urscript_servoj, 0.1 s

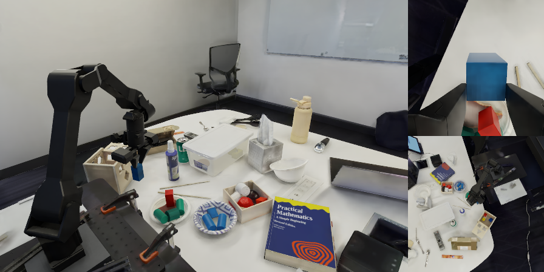R joints 32 120 81 -50 -7 -78, 313 218 182, -6 11 -99, 94 34 -2, 27. Camera -28 -481 644, 63 64 -44, 70 -71 -3
servoj([0.5560, 2.0984, 1.4093, -0.8774, -0.1235, -1.3641])
rq_move(176)

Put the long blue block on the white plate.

servoj([0.4251, 2.0888, 1.2872, -0.8079, -0.1005, -1.8500])
rq_move(191)
